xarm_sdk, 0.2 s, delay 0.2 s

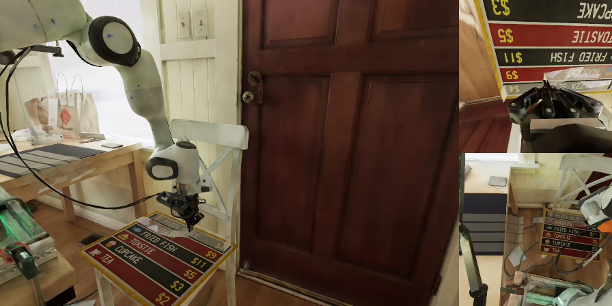R 518 -123 -212, 5 7 -100, -4 100 6, 2. Camera -20 -708 325, 77 57 -29, 59 -81 -1
arm.set_servo_cartesian([517.9, -123.2, -211.9, 176.3, 2.8, -177.9])
arm.set_gripper_position(17)

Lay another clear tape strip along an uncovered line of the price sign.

arm.set_servo_cartesian([521.9, -186.1, -251.8, 179.2, 3.1, -176.2])
arm.set_gripper_position(1)
